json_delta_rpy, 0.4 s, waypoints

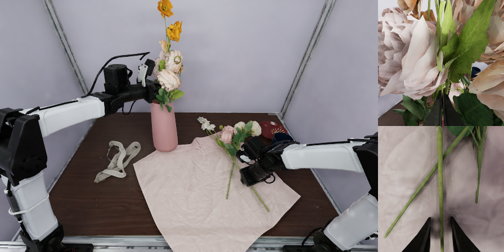R 267 -239 24, 30 12 -95, 37 -93 0, 33. L 488 104 329, 61 -78 -13, -78 -62 4, 2. Camera -157 0 667, 77 0 -64, 0 -100 1

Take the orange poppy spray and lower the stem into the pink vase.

{"right": {"position": {"x": 0.0, "y": -0.2, "z": -1.2}, "rotation": {"roll": 0.0, "pitch": 0.1, "yaw": -0.1}}, "left": {"position": {"x": 3.3, "y": -1.6, "z": -27.2}, "rotation": {"roll": 2.1, "pitch": 1.9, "yaw": 0.2}, "grip": 0.00}}
